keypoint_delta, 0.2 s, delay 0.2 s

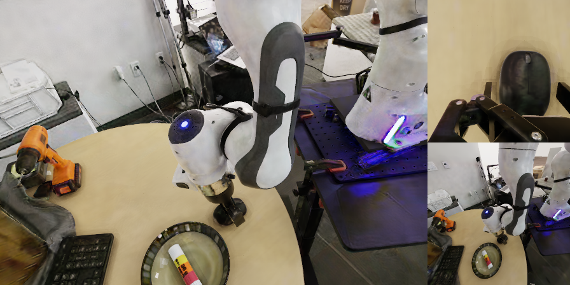R -30 597 336, 14 99 9, 50 1 -87, 81. Camera 616, -9 70 71, 99 12 0

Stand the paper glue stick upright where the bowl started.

R473416490539502498501492472
